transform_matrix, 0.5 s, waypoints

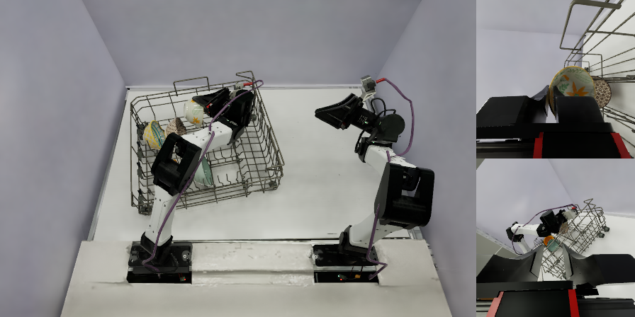R 361 -204 317, 44 88 19, 74 -24 -63, 42. L 487 185 239, 68 73 -3, 4 -8 -100, 8. Camera -172 46 966, 50 0 -87, -1 -100 0
right matrix: 0.509 0.739 0.441 0.361 -0.416 -0.237 0.878 -0.204 0.754 -0.630 0.187 0.317; gripper: 0.042
left matrix: 0.730 0.041 0.682 0.487 -0.678 -0.077 0.731 0.185 0.083 -0.996 -0.028 0.239; gripper: 0.008

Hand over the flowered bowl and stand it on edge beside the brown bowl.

right matrix: 0.509 0.740 0.440 0.361 -0.415 -0.237 0.878 -0.204 0.754 -0.629 0.187 0.317; gripper: 0.043
left matrix: 0.739 0.069 0.671 0.481 -0.662 -0.116 0.741 0.184 0.129 -0.991 -0.040 0.215; gripper: 0.000
